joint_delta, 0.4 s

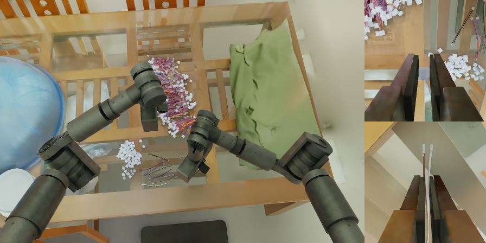R joints 154 -94 -152 -72 54 107 -165, 373 -51 12, 0 0 -100, -76 65 0, 3. L joints -147 -103 150 -76 -45 112 21, 508 82 193, 0 1 -100, -100 0 0, 8. Camera 80 10 1207, 37 -2 -93, -8 -100 -1

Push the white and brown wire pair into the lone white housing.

R512505533468513537543497 L500500500500500500500495
